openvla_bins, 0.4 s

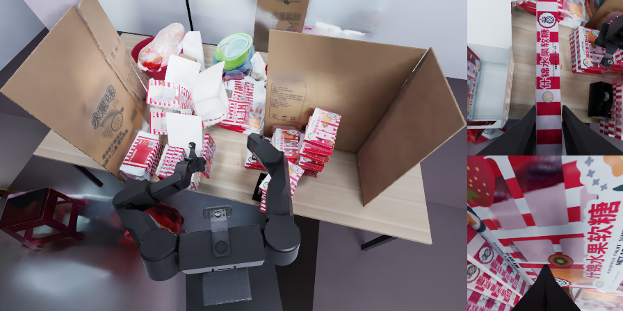R 175 -50 1523, 30 24 92, -90 -26 36, 0. L -156 31 1247, 34 -14 93, 94 -1 -34, 26. Camera 1390, -2 -50 -86

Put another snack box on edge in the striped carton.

129 136 141 129 128 128 1 85 136 122 137 103 140 39
